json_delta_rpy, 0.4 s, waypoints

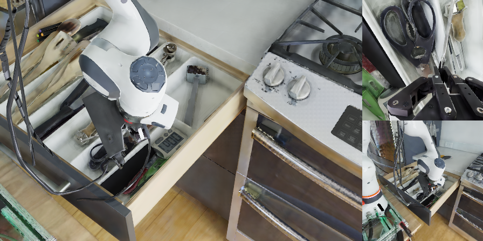R 393 -108 -100, 14 42 -90, 28 86 44, 13. Camera -77 -723 827, 47 44 -76, 68 -73 0

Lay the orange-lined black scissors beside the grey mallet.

{"arm": {"position": {"x": -7.5, "y": -1.8, "z": 92.8}, "rotation": {"roll": -0.8, "pitch": -0.5, "yaw": -2.0}, "grip": 0.00}}
